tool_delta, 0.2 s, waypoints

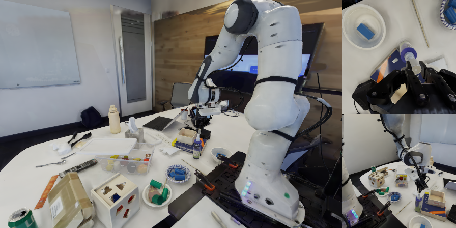R 206 438 905, 0 100 -1, -95 0 -32, 23. Camera 658, 1 34 94, 100 -3 0

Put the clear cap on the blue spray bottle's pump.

R495500501500500501477
